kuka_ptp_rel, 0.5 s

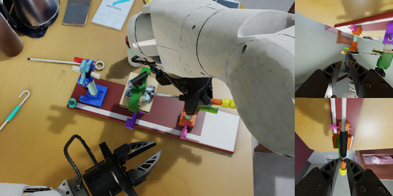R joints 33 -113 -70 -77 89 49 54, 395 -74 171, -7 -48 -88, 99 -13 -1, 12. L joints 42 -19 30 -123 143 41 -23, 267 47 159, 62 -79 -7, 77 62 -15, 29. Camera 92 42 834, 40 4 -91, 11 -99 0

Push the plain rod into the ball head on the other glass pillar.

R: PTP_REL {A1 -0.03, A2 0.07, A3 -0.15, A4 0.05, A5 -0.13, A6 -0.25, A7 0.21}
R: GRIP(27.5)
L: GRIP(28.7)
